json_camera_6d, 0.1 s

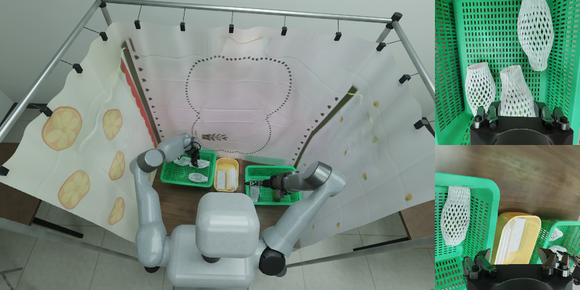R 199 238 1361, -60 15 78, -80 -13 -59, 81. L -132 126 1521, 15 53 84, 12 -85 51, 56. Camera 1468, 2 -52 -85
{"right": {"position": [0.199, 0.238, 1.361], "rotation": [-0.016, 0.979, -0.202, -0.797, -0.134, -0.589], "gripper": 0.081}, "left": {"position": [-0.132, 0.126, 1.521], "rotation": [-0.981, -0.024, 0.194, 0.122, -0.849, 0.514], "gripper": 0.056}}

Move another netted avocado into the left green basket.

{"right": {"position": [0.251, 0.278, 1.355], "rotation": [-0.179, 0.957, -0.226, -0.871, -0.261, -0.415], "gripper": 0.082}, "left": {"position": [-0.132, 0.144, 1.554], "rotation": [-0.982, -0.027, 0.189, 0.122, -0.851, 0.511], "gripper": 0.051}}
